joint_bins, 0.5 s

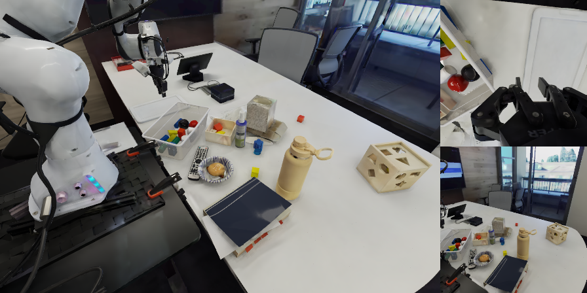R joints 35 47 15 -102 -21 147 59, 417 498 150, 1 1 -100, -5 100 1, 40. Camera 81 -543 684, 43 62 -66, 82 -57 0

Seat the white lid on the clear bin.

133 135 126 137 130 127 137 117
